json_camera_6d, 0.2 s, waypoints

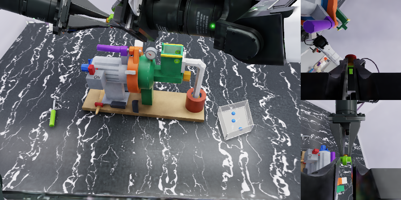R -63 -152 401, -91 -22 35, 21 -98 -5, 22. L -94 -158 452, 90 18 41, 22 -98 -5, 11. Camera 483, -2 -67 -74
{"right": {"position": [-0.063, -0.152, 0.401], "rotation": [-0.354, -0.032, -0.935, 0.214, -0.976, -0.048], "gripper": 0.022}, "left": {"position": [-0.094, -0.158, 0.452], "rotation": [-0.389, -0.133, 0.912, 0.216, -0.975, -0.050], "gripper": 0.011}}

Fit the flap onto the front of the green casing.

{"right": {"position": [-0.062, -0.151, 0.403], "rotation": [-0.360, -0.030, -0.933, 0.207, -0.977, -0.048], "gripper": 0.000}, "left": {"position": [-0.094, -0.159, 0.452], "rotation": [-0.390, -0.135, 0.911, 0.216, -0.975, -0.051], "gripper": 0.000}}
